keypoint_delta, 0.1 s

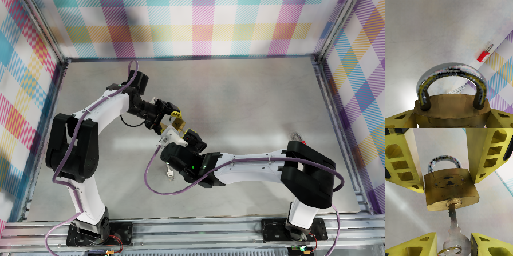R -21 806 448, -14 44 89, 62 -65 43, 23. L -57 815 506, 79 62 -3, 52 -64 57, 47. Camera 948, 0 86 51, 100 0 0

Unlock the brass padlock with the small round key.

R509501490518479514490509493 L502501498477527468524469520
